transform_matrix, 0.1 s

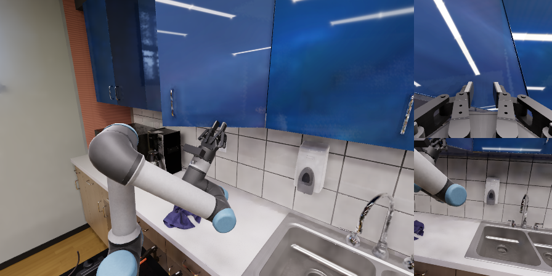R 444 -54 580, 64 -3 77, -5 -100 0, 30. Camera -179 -533 751, 72 64 -27, 66 -75 0
matrix: -0.767 -0.047 0.641 0.444 0.035 -0.999 -0.031 -0.054 0.641 -0.001 0.767 0.580; gripper: 0.030

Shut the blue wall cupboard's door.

matrix: -0.767 -0.041 0.640 0.460 0.030 -0.999 -0.027 -0.038 0.641 -0.001 0.768 0.582
